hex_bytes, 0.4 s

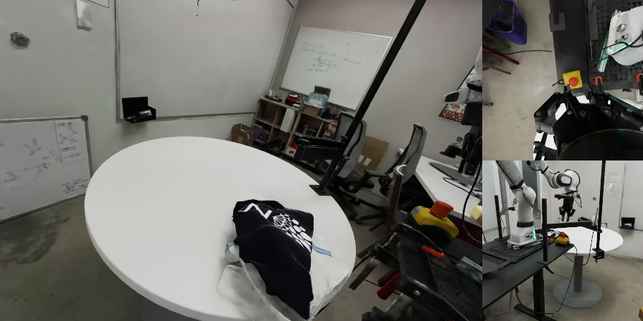R 619 80 440, 21 96 -19, -65 0 -76, 37. Camera 274, 11 41 91, 97 -26 0

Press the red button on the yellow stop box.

7F57FB7C97FB7FA7FC000
